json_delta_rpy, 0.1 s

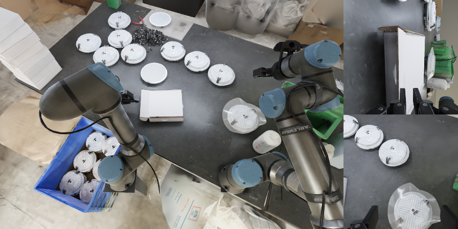R 378 -368 421, 49 -1 -87, -1 -100 1, 88. L 441 257 89, 4 -92 -40, 2 -40 92, 14. Camera -149 45 1041, 46 -1 -89, 2 -100 2

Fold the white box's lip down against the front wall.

{"left": {"position": {"x": 0.4, "y": 0.3, "z": 1.5}, "rotation": {"roll": 0.8, "pitch": -0.1, "yaw": 0.0}}}
